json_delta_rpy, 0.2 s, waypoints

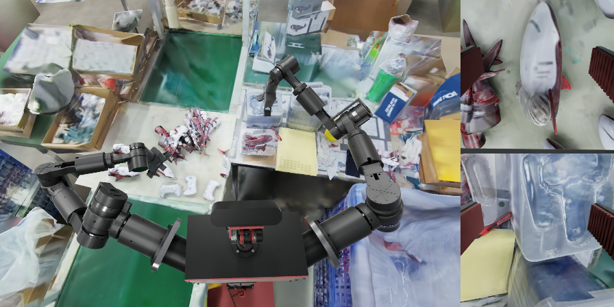R 677 -157 222, 32 0 -95, 95 -3 32, 86. L 397 380 96, 20 -4 -98, -74 65 -18, 86. Camera -179 30 1318, 47 0 -88, -3 -100 -2

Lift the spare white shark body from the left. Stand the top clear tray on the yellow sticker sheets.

{"right": {"position": {"x": -0.1, "y": -5.0, "z": -15.0}, "grip": 0.45}, "left": {"position": {"x": 0.0, "y": 0.0, "z": -15.0}, "rotation": {"roll": -0.3, "pitch": -0.2, "yaw": 0.3}, "grip": 0.79}}
